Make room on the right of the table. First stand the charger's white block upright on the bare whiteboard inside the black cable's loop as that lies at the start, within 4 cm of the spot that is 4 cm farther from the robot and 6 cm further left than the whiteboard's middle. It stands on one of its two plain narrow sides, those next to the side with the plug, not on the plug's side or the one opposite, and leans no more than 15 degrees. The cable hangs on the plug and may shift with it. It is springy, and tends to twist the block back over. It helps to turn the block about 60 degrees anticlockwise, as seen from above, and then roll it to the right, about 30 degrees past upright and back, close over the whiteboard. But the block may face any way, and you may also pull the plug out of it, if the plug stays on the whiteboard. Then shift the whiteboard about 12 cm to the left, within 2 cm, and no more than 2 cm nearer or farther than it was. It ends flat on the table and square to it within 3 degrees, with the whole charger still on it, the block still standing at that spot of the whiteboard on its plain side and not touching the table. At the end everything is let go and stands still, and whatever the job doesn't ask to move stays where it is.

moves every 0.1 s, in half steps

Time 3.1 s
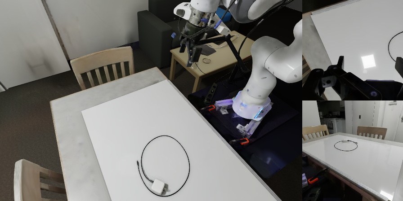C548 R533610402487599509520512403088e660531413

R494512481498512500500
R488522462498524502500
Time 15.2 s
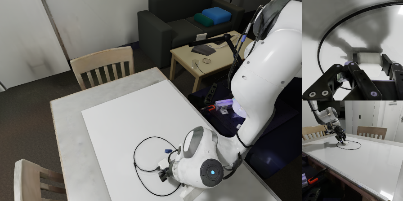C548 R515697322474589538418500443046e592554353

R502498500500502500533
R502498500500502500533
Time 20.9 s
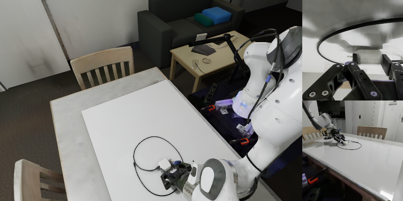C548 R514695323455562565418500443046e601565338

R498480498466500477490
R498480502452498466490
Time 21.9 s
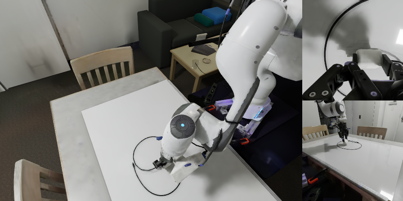C548 R514689325497600508417502444046e586546372

R494498501438498460490
R492502502439498462490
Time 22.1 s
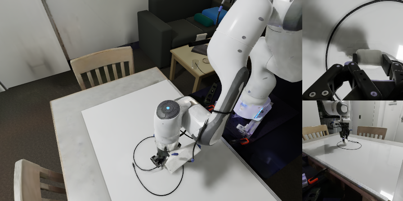C548 R514688325507600493418502443046e582545379

R490506500439500462490
R491512498438500460490
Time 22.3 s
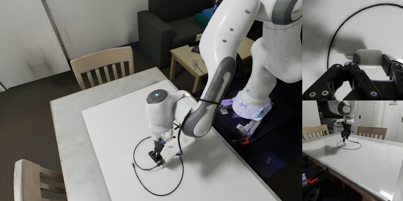C548 R515687327516597480418501443046e579545386

R488518490436500459490
R481520486433502457490
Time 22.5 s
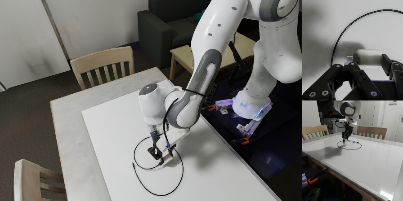C548 R516687329525591467419502442046e575548392

R473518481433504457490
R469516480431504458490
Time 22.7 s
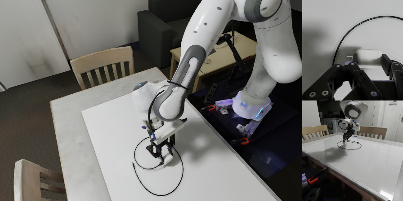C548 R516688329535582455419503441046e570552399

R469514478431504458490
R466514477429506456490
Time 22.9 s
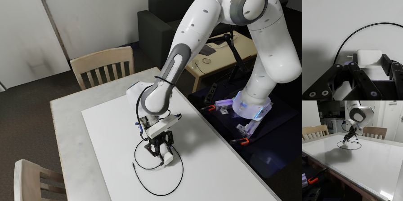C548 R516688330543571445420503441046e565558405

R466516477436508461490
R464518477441508466490e431636550
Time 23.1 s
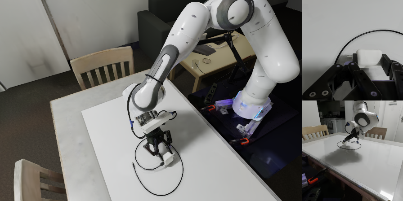C548 R516688330550558436420503440046e561565410

R464518477451508472490
R466516477458508476490
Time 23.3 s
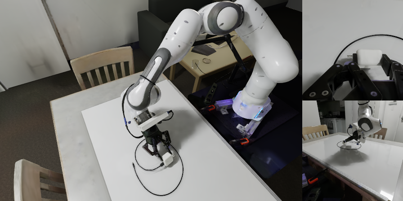C548 R515688330553548430420502440046e558571413

R469514480472508486490
R471512482479508490490
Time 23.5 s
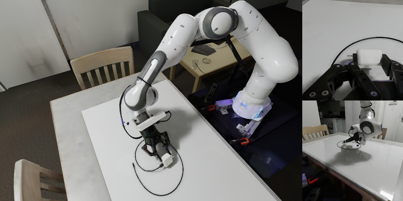C548 R515689329554543428420502440046e556575414

R476506483498508502490
R478500484513506513490
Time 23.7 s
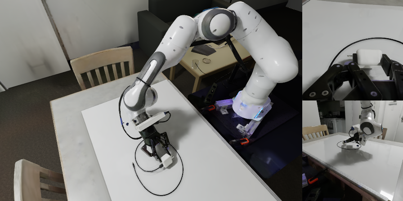C548 R514689328554542427420501441046e556576414

R481500486530506526490
R489500488546506533490
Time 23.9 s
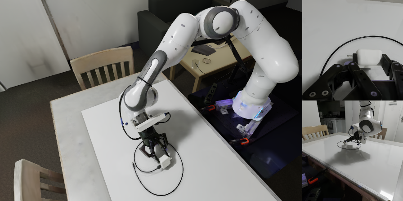C548 R512688327551549429419499441046e557573412

R501502494555506535490
R506506501557504535490
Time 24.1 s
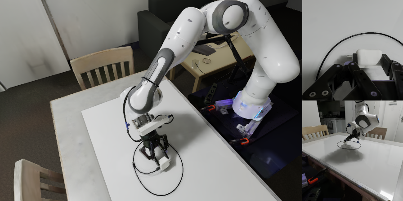C548 R512688324545561435419498441046e560566407

R508512510550504530490
R504518518542506524490
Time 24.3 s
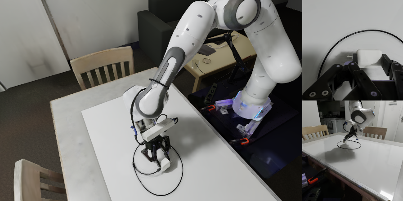C548 R513687323541572443420498440046e564560402

R499522523528508514490
R495526526518508506490
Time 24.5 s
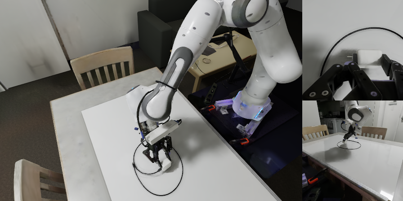C548 R514688323538576447420498440046e566557400

R491526524511508502490
R486528521508508500490
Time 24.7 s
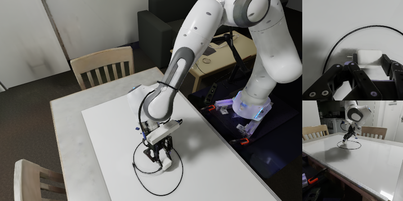C548 R514688324537577448420499441046e567556399

R485526516506508501490
R486524509506506501490
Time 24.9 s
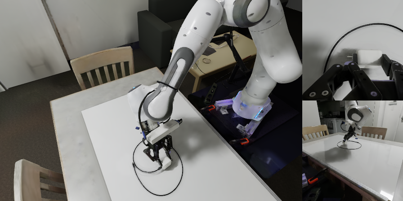C548 R514689325537577449419499441046e567556400

R487522507504506501490
R487522507504506501490
R487522507504506501490
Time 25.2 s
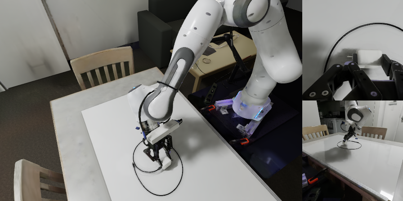C548 R514689325537578449419499441046e567556399

R487520507504506501490
R489518505504506499490
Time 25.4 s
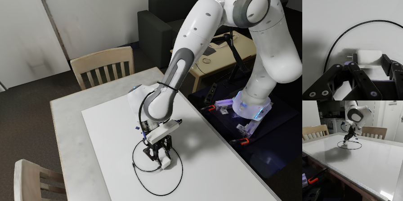C548 R513690326536579450419500442046e567556399

R492514500
R495508495
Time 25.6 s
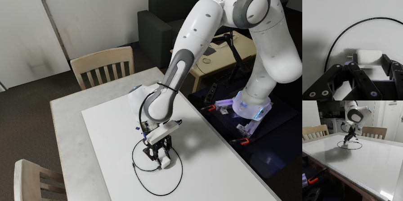C548 R513691327536579450418500442046e566556399

R494504493
R494502493
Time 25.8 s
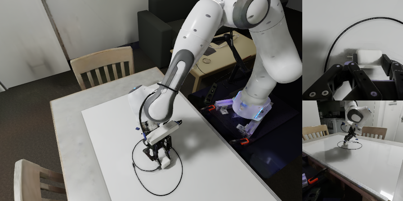C548 R513691326535579450418501443046e566556398

R495502495
R495502495
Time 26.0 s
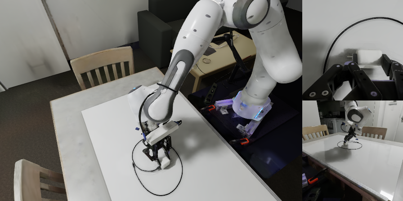C548 R513691326535579450418501443046e566557398

R497502497
R498502498
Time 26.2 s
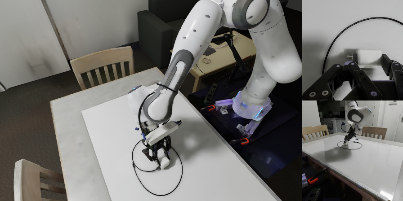C548 R512691326535579450418500443046e566557398

hold
hold
